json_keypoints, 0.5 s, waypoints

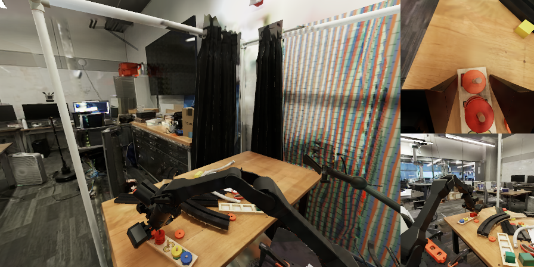R 534 243 39, 55 4 -83, 8 -100 1, 48. Camera 49 460 524, 69 -68 -24, -71 -71 -2
{"arm": {"points": [467.4, 238.1, 139.5, 530.9, 276.7, 39.2, 536.4, 208.6, 39.7]}}

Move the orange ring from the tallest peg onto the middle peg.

{"arm": {"points": [467.3, 238.2, 140.9, 531.6, 267.7, 40.8, 535.6, 217.9, 41.2]}}
